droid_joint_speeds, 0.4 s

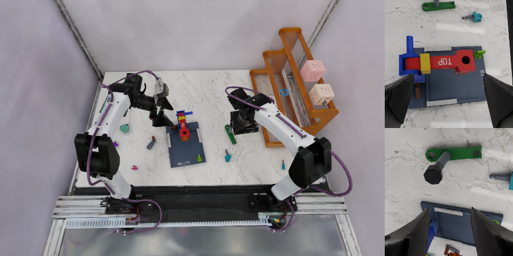R joints 28 91 79 -68 16 112, 302 -156 150, 29 -14 -95, -95 -11 -28, 49. L joints -8 97 87 -64 64 64, 319 120 221, -1 -91 -41, -99 -6 15, 85. Camera -167 28 953, 50 0 -87, -1 -100 -1

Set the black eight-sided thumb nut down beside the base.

[-0.27, 0.27, 0.23, -0.10, -0.28, 0.05, 0.44, 0.00, 0.00, 0.00, 0.00, 0.00, 0.00, 0.00]
